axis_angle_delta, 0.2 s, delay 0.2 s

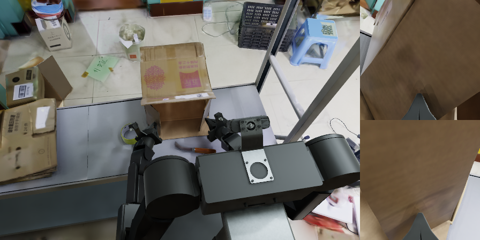R 401 -2 84, 86 43 -27, 44 -90 -1, 0. L 397 227 110, 91 -37 -20, -18 -77 62, 0. Camera -194 203 1113, 51 -7 -86, -15 -99 0

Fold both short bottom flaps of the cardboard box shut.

right position: 3.8 3.7 -1.0; rotation: -0.63 0.71 0.32 1.3
left position: 4.2 -3.1 0.8; rotation: -0.92 0.28 0.27 11.3
